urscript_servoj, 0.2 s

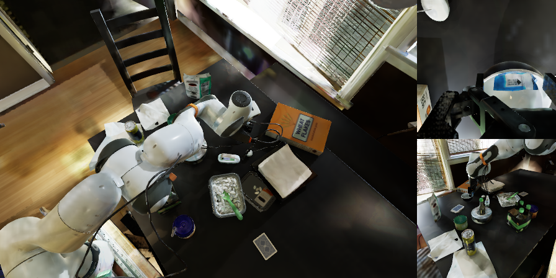R joints -10 64 7 -62 -2 137 -25, 811 -60 81, 19 7 -98, -34 94 0, 73. Camera 311 -319 1065, 33 30 -89, 65 -76 -1
servoj([-0.1759, 1.1243, 0.1303, -1.0821, -0.0332, 2.3833, -0.4363])
rq_move(43)

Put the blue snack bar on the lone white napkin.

rq_move(158)
